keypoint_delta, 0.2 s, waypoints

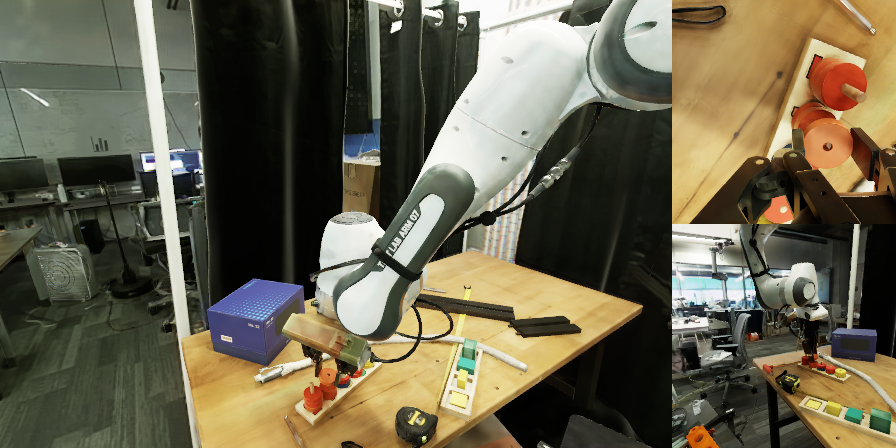R -37 466 557, -16 98 12, -91 -20 37, 36. Camera 527, -1 27 96, 100 5 0

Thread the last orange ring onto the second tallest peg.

R497503502468493513532507487
